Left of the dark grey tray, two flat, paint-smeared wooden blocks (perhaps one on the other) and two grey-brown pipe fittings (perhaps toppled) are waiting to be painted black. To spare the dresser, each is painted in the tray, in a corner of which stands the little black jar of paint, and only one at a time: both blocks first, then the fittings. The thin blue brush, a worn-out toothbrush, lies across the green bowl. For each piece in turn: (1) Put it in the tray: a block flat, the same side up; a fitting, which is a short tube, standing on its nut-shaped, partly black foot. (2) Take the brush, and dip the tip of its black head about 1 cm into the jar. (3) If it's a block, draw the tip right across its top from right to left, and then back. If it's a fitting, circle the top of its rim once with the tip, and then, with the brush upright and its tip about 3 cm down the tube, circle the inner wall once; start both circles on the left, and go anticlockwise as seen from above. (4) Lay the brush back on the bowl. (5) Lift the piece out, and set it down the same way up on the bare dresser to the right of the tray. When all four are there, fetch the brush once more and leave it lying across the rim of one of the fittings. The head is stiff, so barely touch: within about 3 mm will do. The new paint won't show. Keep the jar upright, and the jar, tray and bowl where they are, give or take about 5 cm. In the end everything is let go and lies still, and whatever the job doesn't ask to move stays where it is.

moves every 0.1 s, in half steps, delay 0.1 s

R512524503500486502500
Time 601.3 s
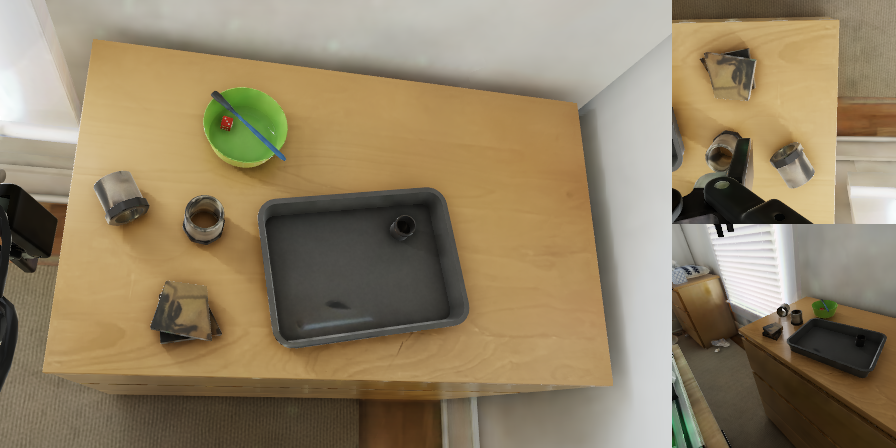C568 R459623280513599494401513503088e490534173

R524548505500472502500
R534566510500468504500
R530562508500468504500
R528556509500466504500
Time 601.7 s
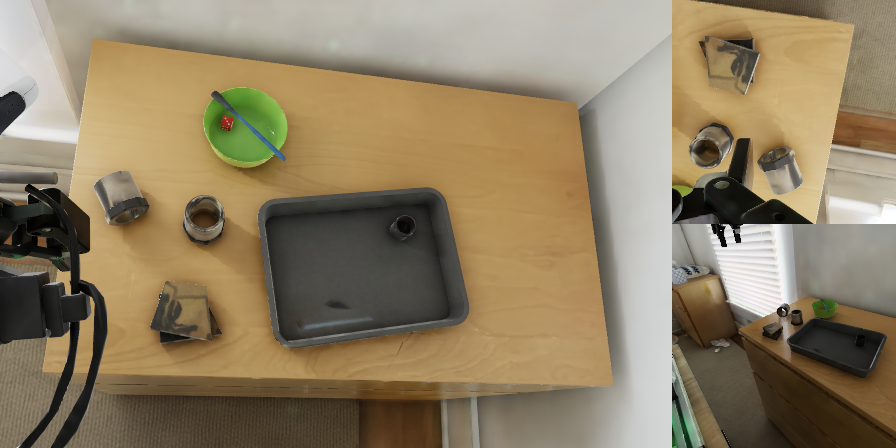C568 R464632281512599495402511484088e491534174

R528558507500466504500
R530560508500468504500
R530560510500468504500
R530558510502466504500
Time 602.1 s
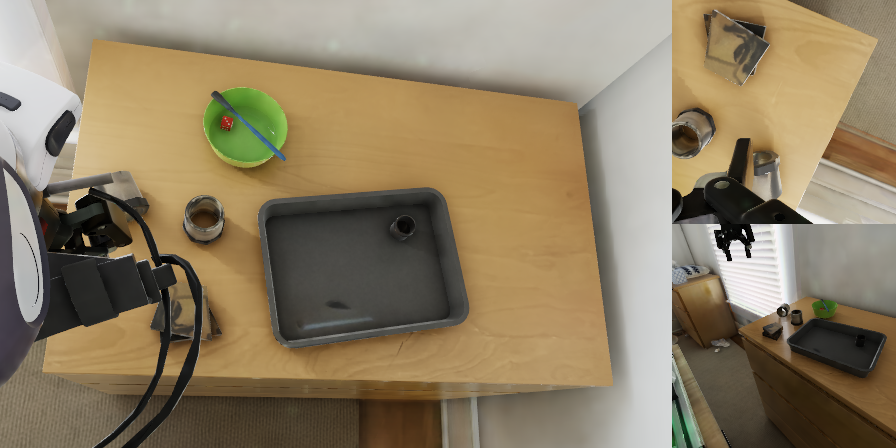C568 R470645282510599497408508461088e492534177

R528558507500466504500
R530558508500468504500
R528558509500468504500
R528560509500468504500
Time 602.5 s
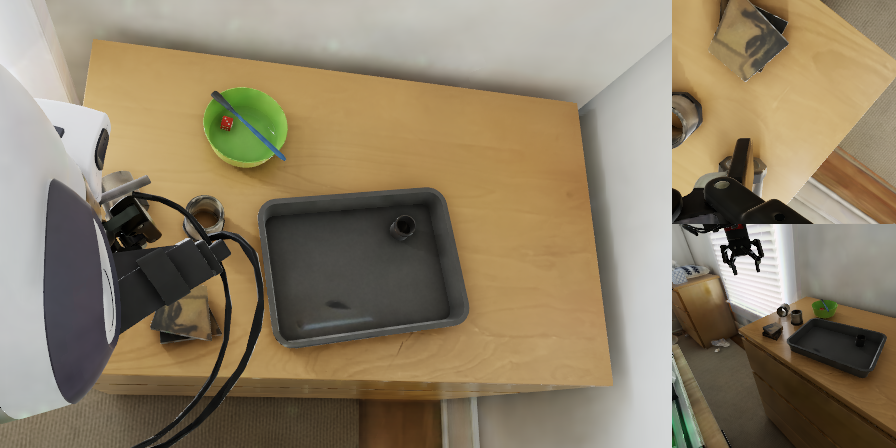C568 R476657284508600498421505439088e493533182

R528560507500468502500
R530558510500468504500
R530558510502466504500
R532558510500468504500
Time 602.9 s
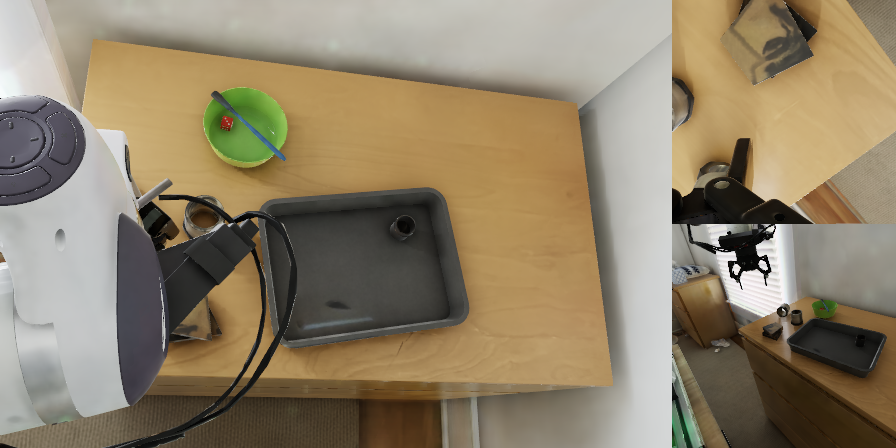C568 R482669285506600499438503422088e494534191

R528558507500468504500
R530558510500468504500
R530558510502468504500
R526554507500470504500
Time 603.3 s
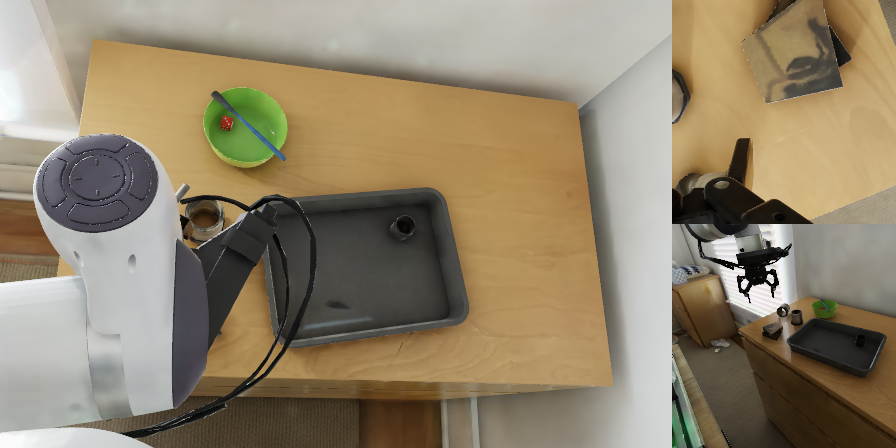C568 R487679286504600500456502410088e495536200

R520544507500474504500
R518534509500480502500
R510518507500490502500
R508516504500492502500
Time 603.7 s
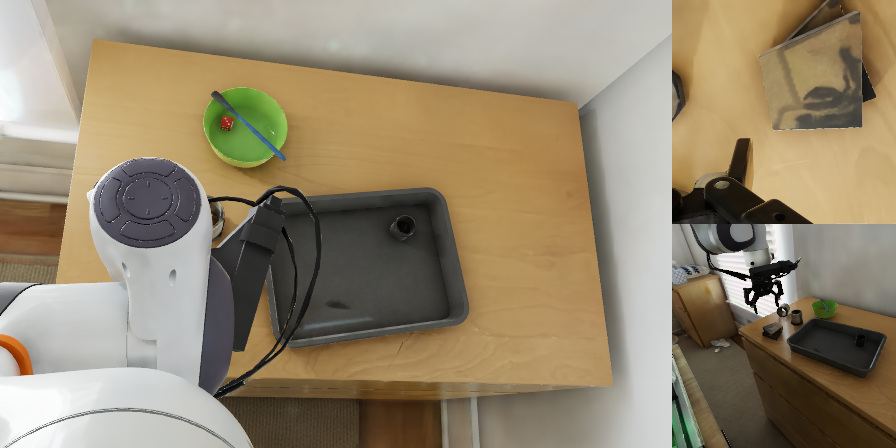C568 R492690287502600500474500403088e496539209

R508514504500490502500
R510520505500490502500
R506518506502492500500
R506512506502492500500
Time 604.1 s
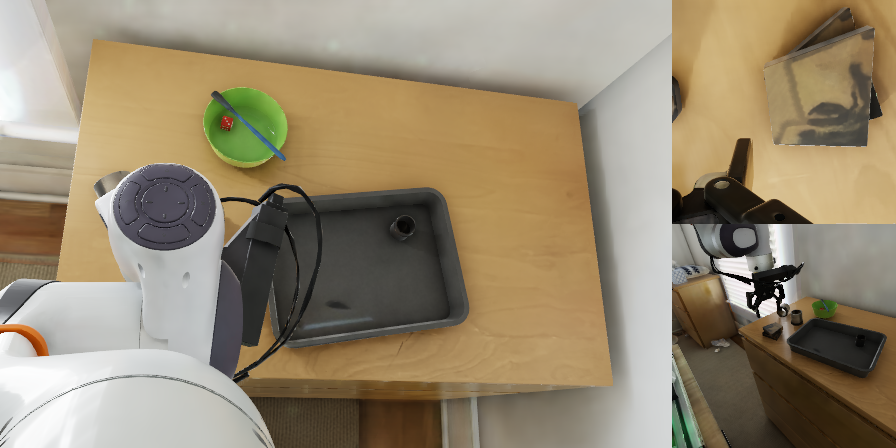C568 R494693287501600500481500402088e496540213

R506512502500492500500
R508512502500494502500
R506512504500494502500
R502506504
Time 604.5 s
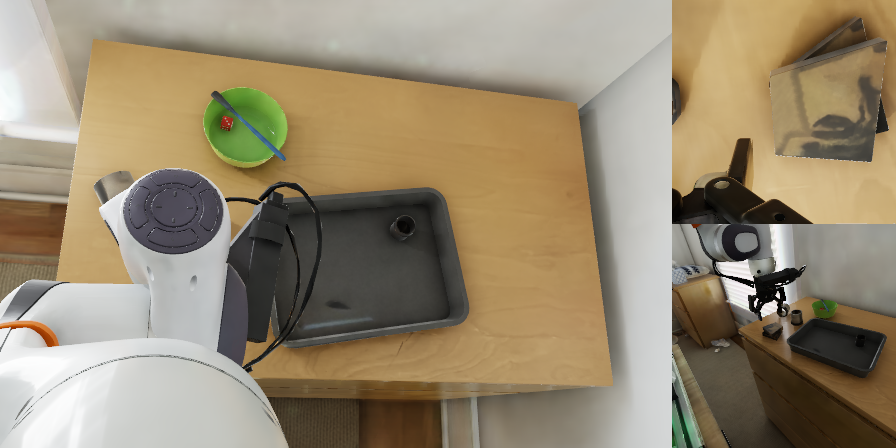C568 R495696287501600500486500401088e497541215

hold
R498498504
hold
hold
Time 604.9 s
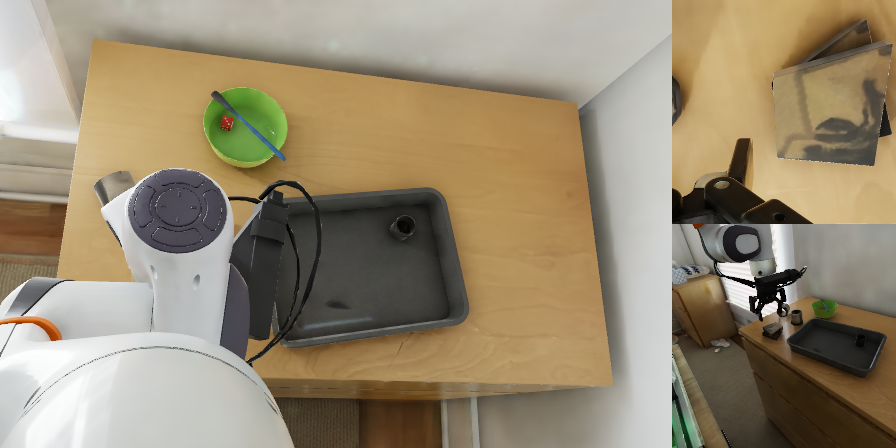C568 R495696288500600500487500401088e497542216

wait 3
R502520498
R502536498
R502544500
R502526504
R502514502
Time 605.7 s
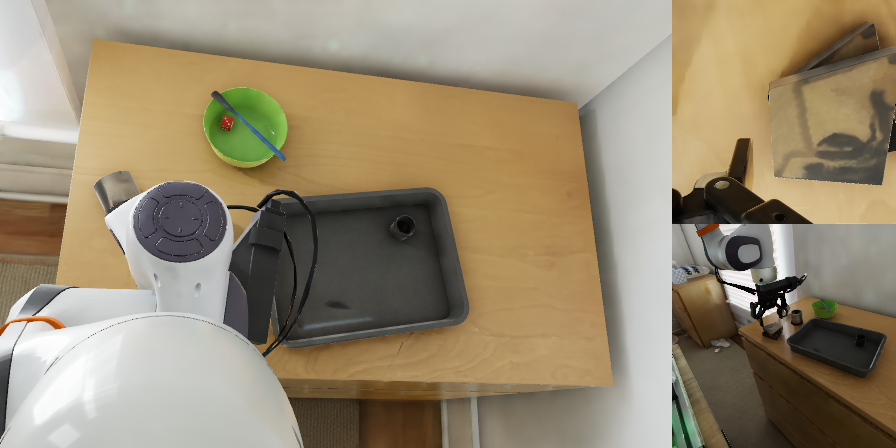C568 R495702287500600499487499401088e497545221

R502514502502502500500
R502522500
R502520500
R500516502
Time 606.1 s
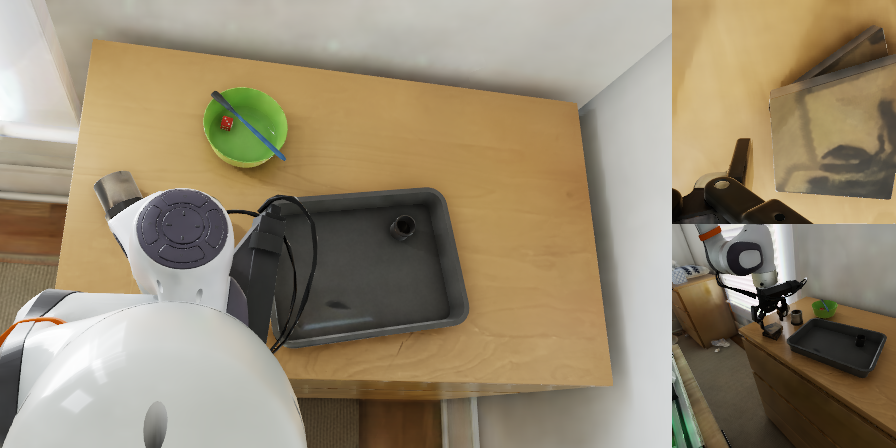C568 R496706287500600500486500401088e497547224

R500514502
R502516502
R502512502
R502504502500500498460
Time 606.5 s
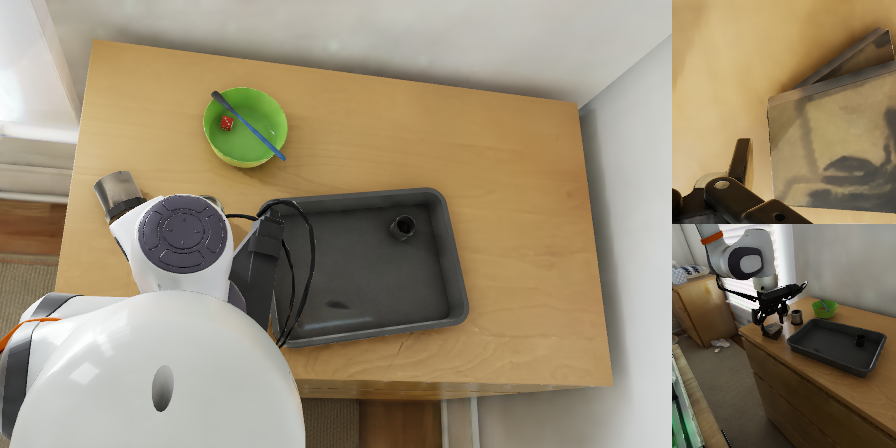C568 R495708287500600500486500401088e498548226

R502502502500500498460
R500500500500500498460
R500500500500500500460
R502500500500500500460
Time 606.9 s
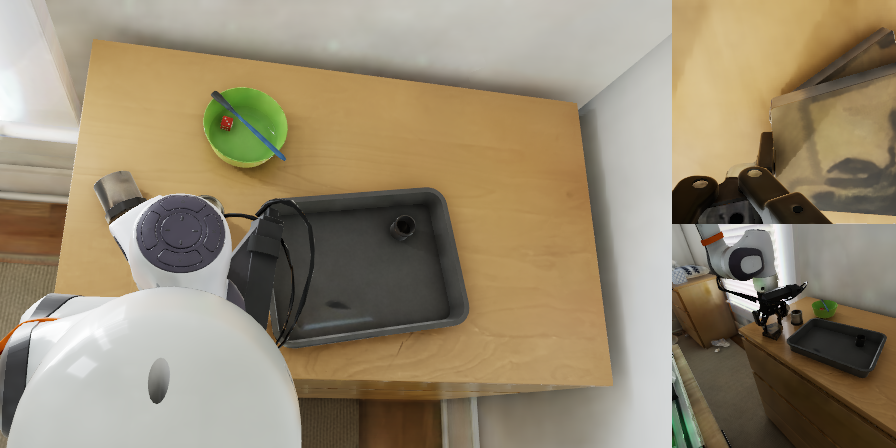C568 R495709288500600500486500401066e497549227

R502502500500500500460
R500502500500500500460
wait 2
R504476500500502500490
R506452502500506500490
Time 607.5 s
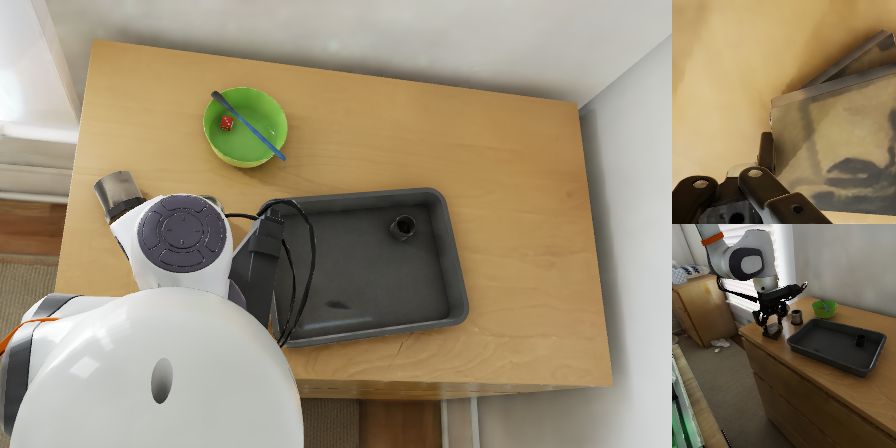C568 R496708288500600500486500401066e498548226

R518442503500512500490
R524452503500516500490
R536476508500524500490
R543482512500530500490
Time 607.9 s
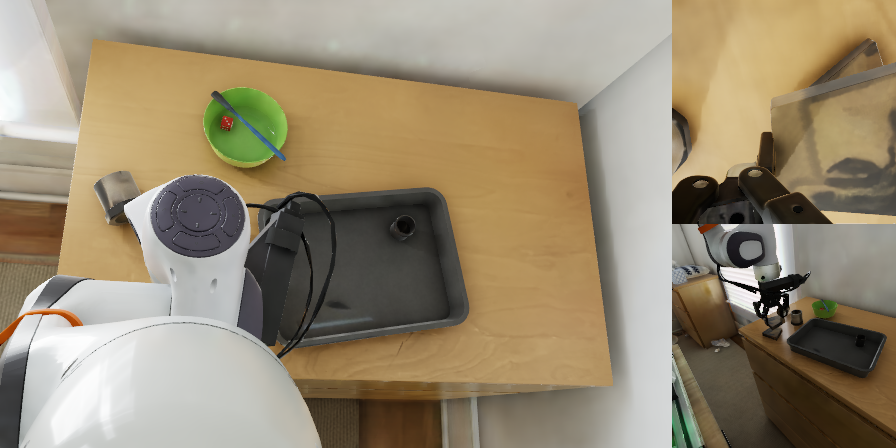C568 R500699289500600500476500403066e498544219

R551488515500534500490
R555494515500536500490
R557498517498538500490
R555498519498538502490
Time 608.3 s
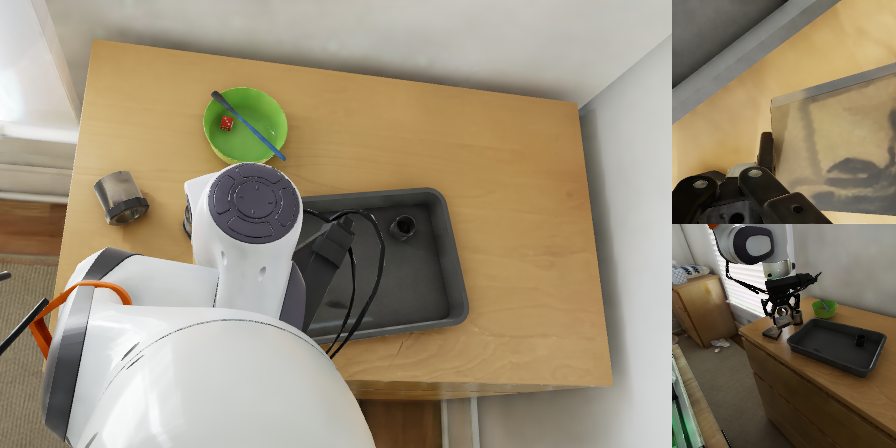C568 R511697292501600500452501413066e501544219

R555496521500538502490
R555498517500538500490
R555500517500538500490
R555498519500538500490
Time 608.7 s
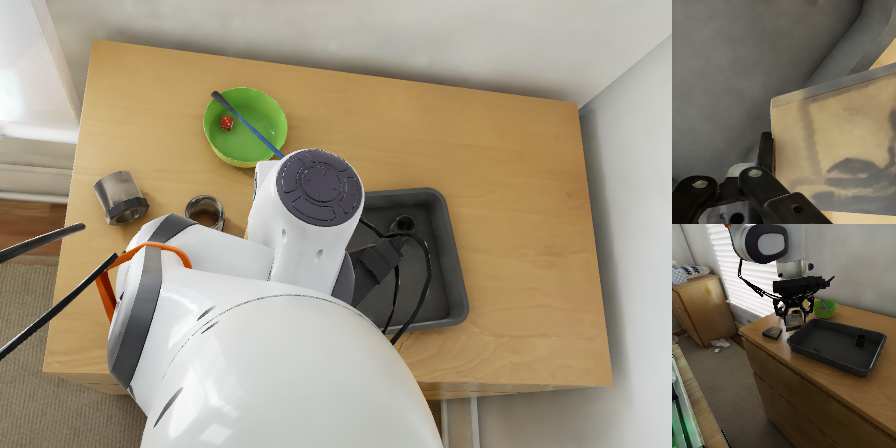C568 R522697296500600500429500430066e503545222

R557496519500538500490
R557498517500538500490
R553498519500538500490
R555498519500538500490
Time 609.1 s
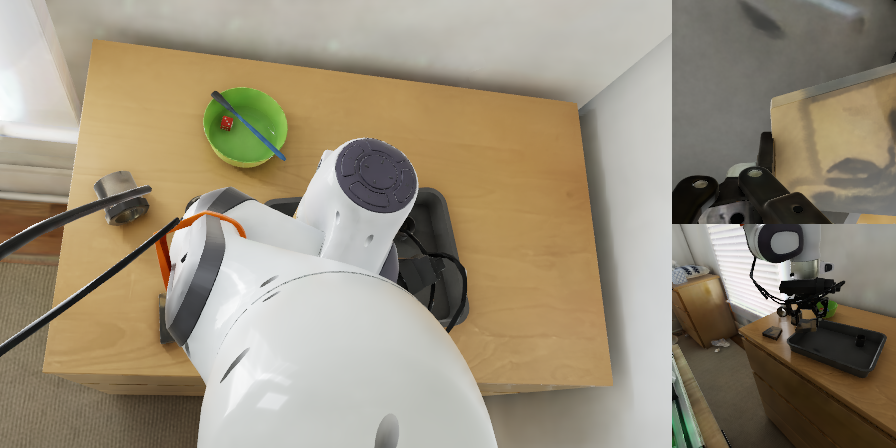C568 R534697299501600500412500453066e506548225

R553500519500536500490
R551504519500534502490
R543516514500528502490
R537522514500524500490
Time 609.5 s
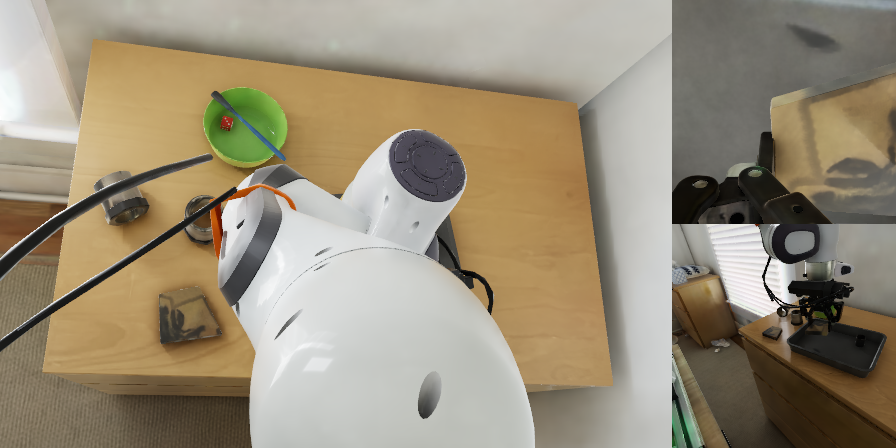C568 R545698303500600500403500477066e508551229

R526532509500518500490
R518534509500512500490
R512526507500508500490
R506520506
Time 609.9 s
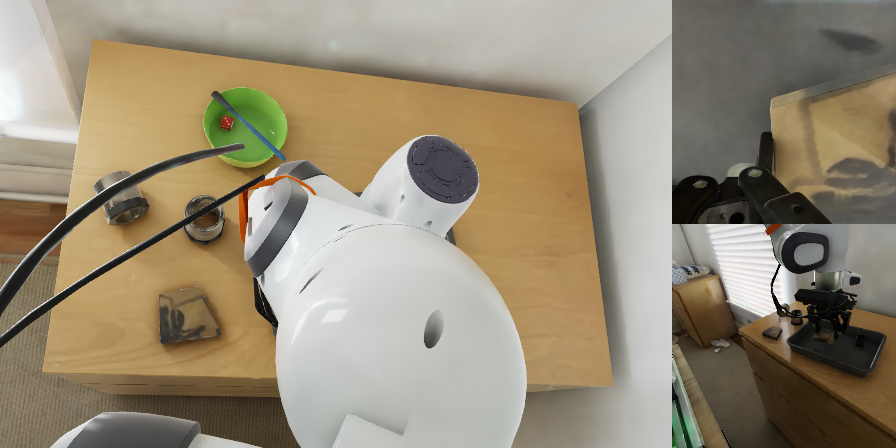C568 R550704304500600499401500489066e511556234

R500518504
R500518502
R504516502502502500490
R502512504
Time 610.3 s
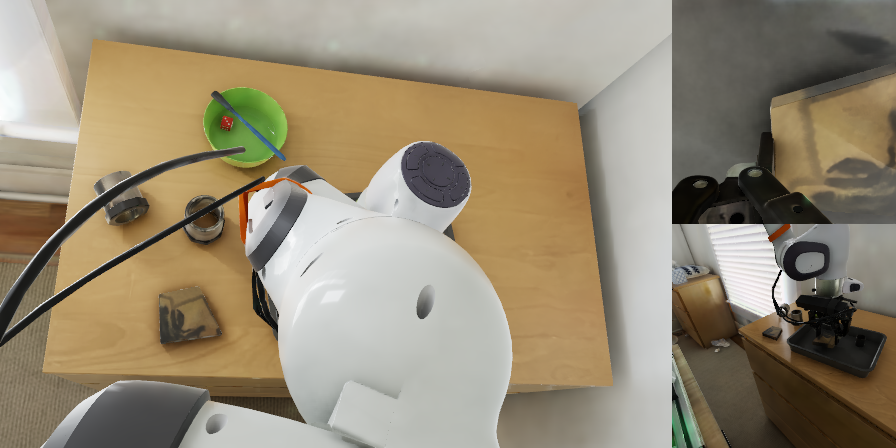C568 R551709304501600499400501490066e511559237

R502512502
R500510502
R502506502
R500504502
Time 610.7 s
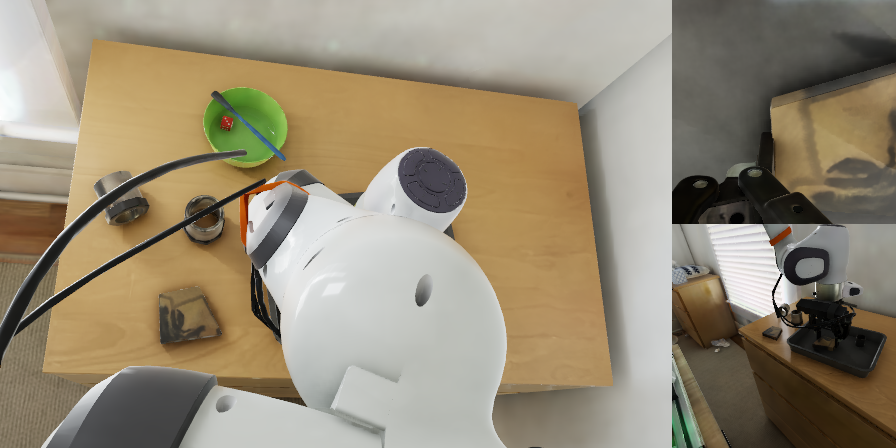C568 R551711304501600499400501491066e512560238

R500502502502502502518
R502502502502502502518
R502500502500500500518
R500498502500500500512
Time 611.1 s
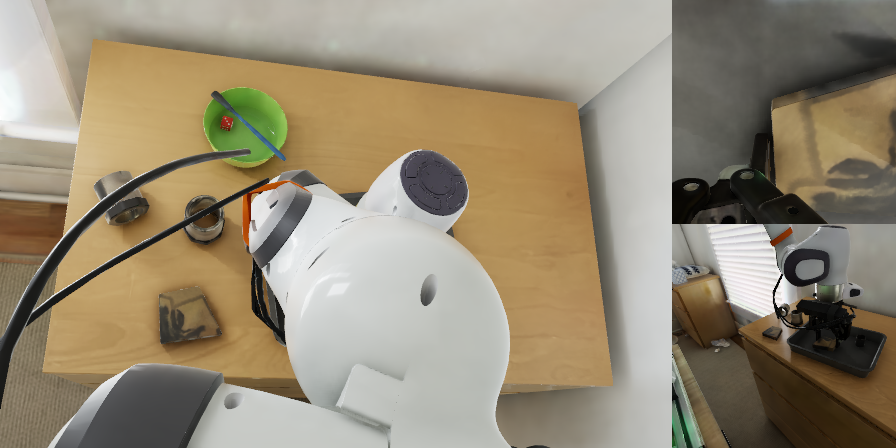C568 R551712305500600500400500491076e513560238

hold
hold
hold
hold
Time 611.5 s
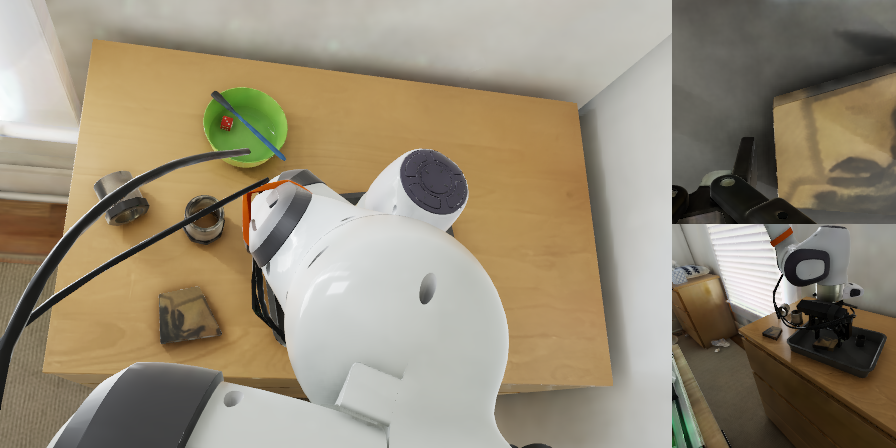C568 R551712305500600500400500492084e513561238

hold
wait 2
R498476504502498500500
R494454508504496502500
R485444517510490505468
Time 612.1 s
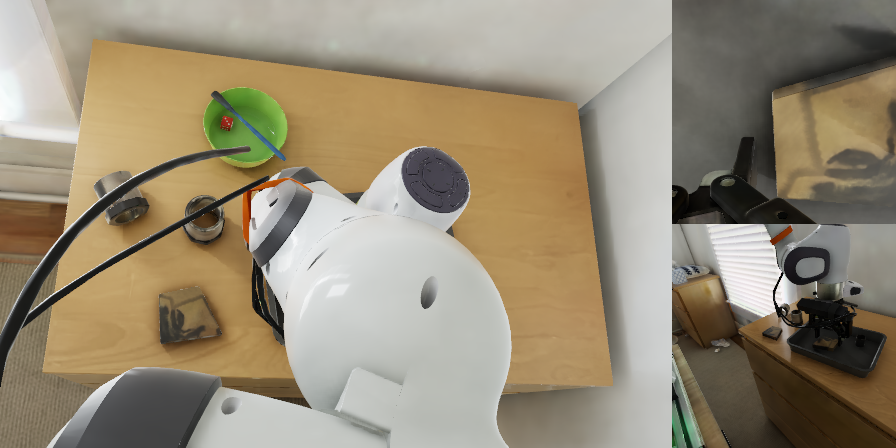C568 R551711305500600500400500491084e512560238

R481456523512486507468
R472476535518482509471
R468482544521478511481
R463482550525476513490
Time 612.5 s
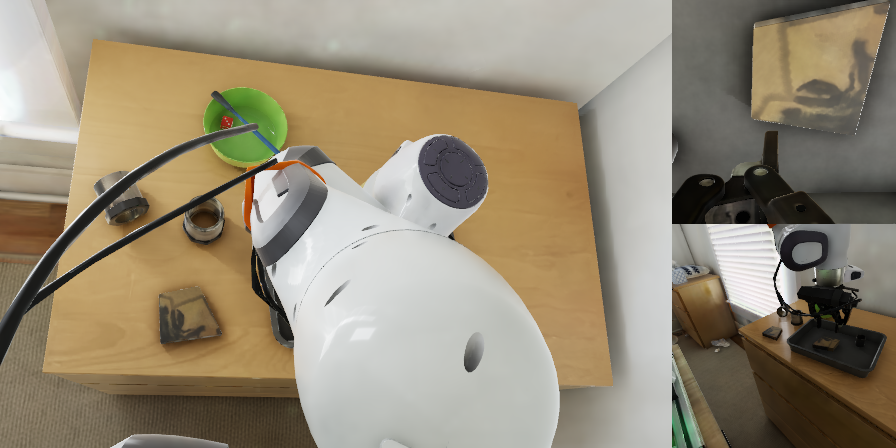C568 R546700312494599510402496479058e514554231

R466482548525476513500
R465482550527476513500
R463482552527476513500
R465484552525476513500
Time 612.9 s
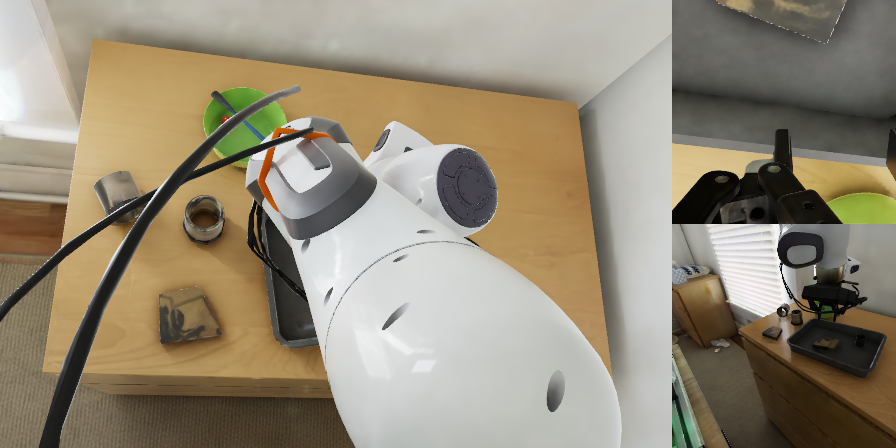C568 R538696321482595526409493460053e520554229

R465482554525476513500
R463482554525476513500
R463482552525476515500
R480490531516486509500
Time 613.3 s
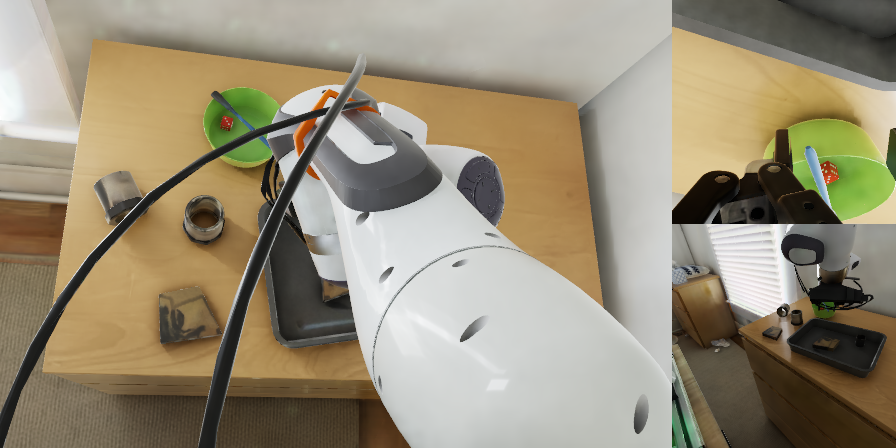C568 R530692332468587537418494443053e528557228

R484490529514488507500
R479490529514484507500
R474486537516486509500
R495496520510492507500
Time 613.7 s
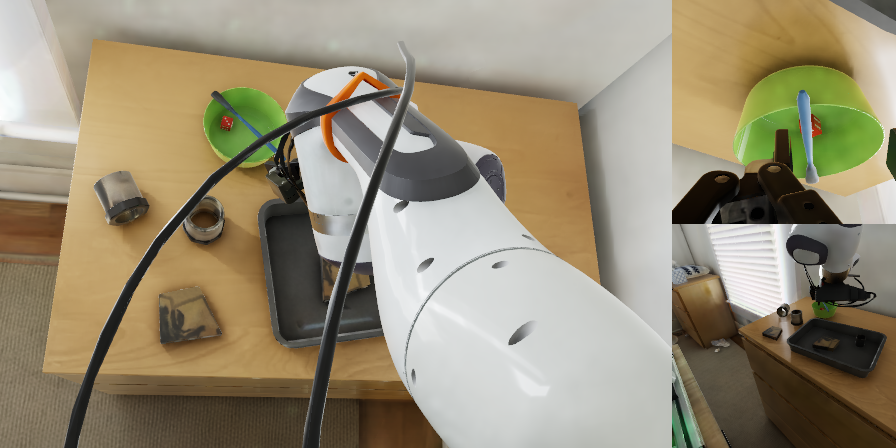C568 R525690338458581542426496433053e533560228

R493496516508494504500
R489492517508492504500
R489492519508494504500
R493496514508494504500
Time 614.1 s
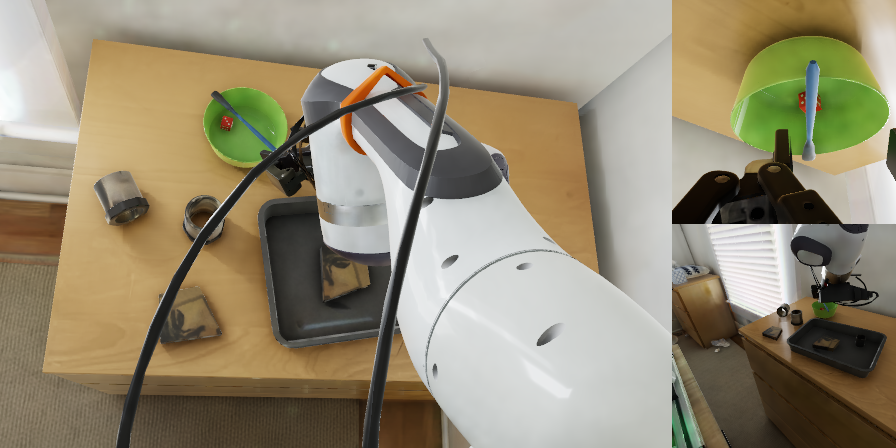C568 R523688341453577544430498429053e536563228

R493496514508494504500
R493494516506496504500
R495494516506496502500
R493494512506496502500
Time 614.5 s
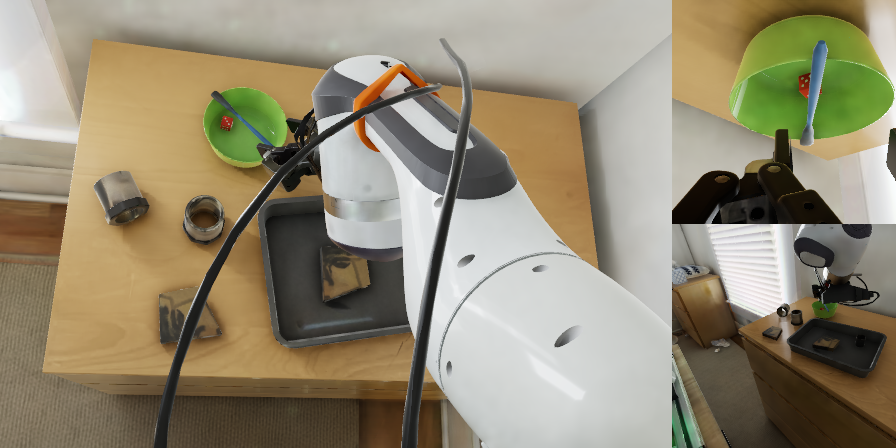C568 R521688344450574545433499426053e538565228

R498498506
R504500502
R502500502
R500498504
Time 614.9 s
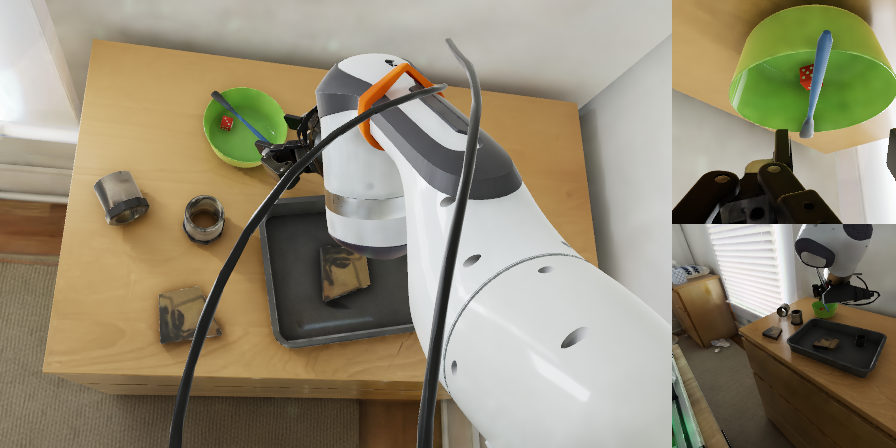C568 R521687344448573546434500425053e539565228

hold
hold
hold
hold
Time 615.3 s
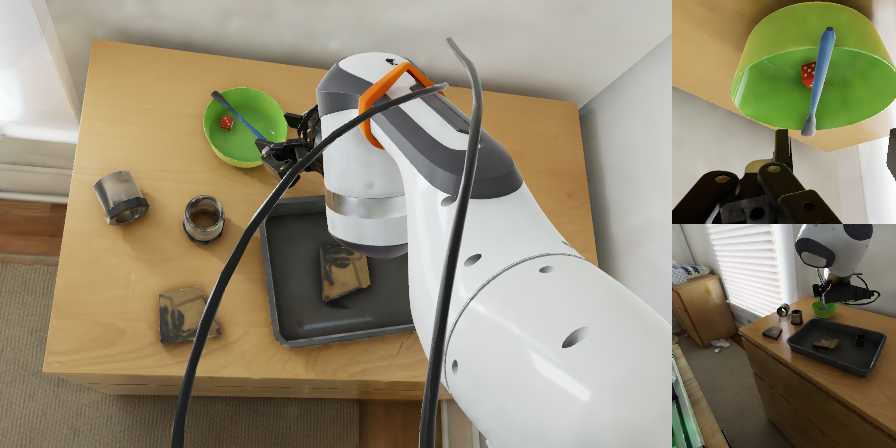C568 R521687345448572546434500425053e539566229

hold
R496522508500500500466
R489540515500500500466
R491538516500500500469
R495528514500500498479
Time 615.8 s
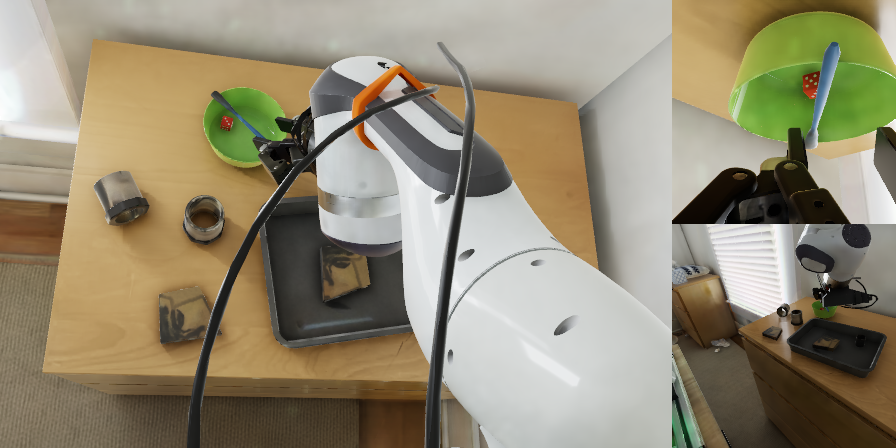C568 R519692346448572546433500425036e541569231

R498516508500500498488
R494524508
R496524506
R500516506
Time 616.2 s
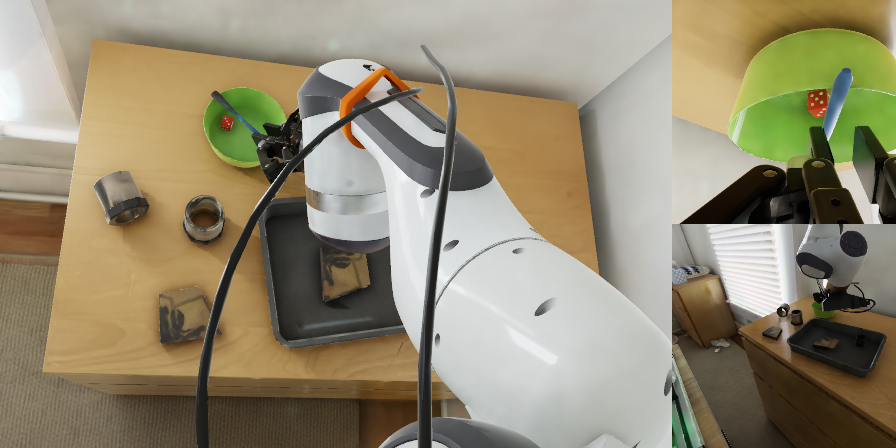C568 R518696348449573546433500426019e541573233

R500512502
R498516502
R500518502
R500516504
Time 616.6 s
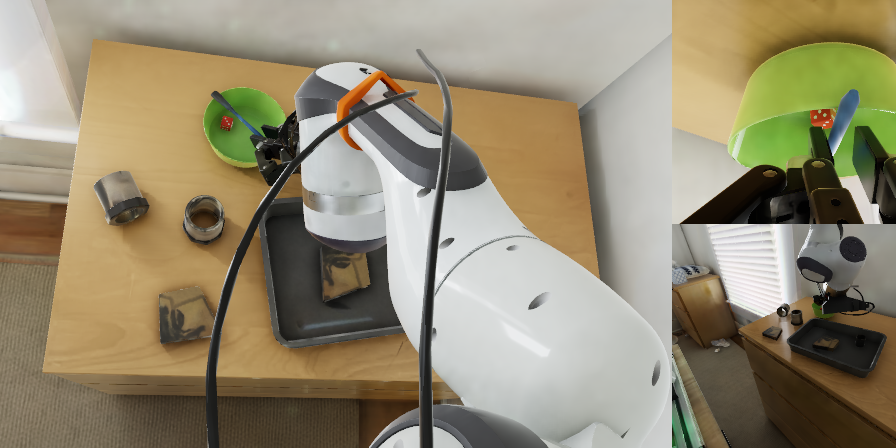C568 R518699348449572546433500426019e542575235

R500510502
R500506502500500500481
R500502500500500500481
R500502500500500500483
